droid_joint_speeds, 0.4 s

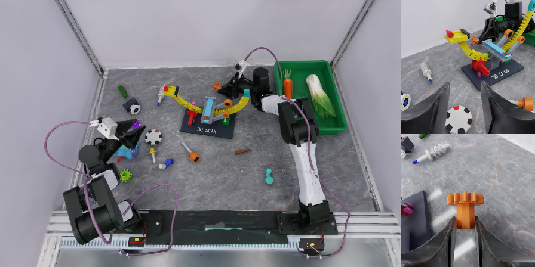R joints 15 145 99 34 -49 7, 563 -23 59, 42 90 -14, 85 -44 -30, 22. L joints 27 72 14 78 64 -18, 299 277 203, 76 -63 15, -64 -77 0, 40. Camera -149 24 948, 48 4 -88, 1 -100 -4

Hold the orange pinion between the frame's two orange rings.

[0.03, -0.29, 0.00, -0.14, 0.13, 0.42, 0.92, -0.11, 0.03, 0.15, -0.23, -0.10, -0.10, 0.11]
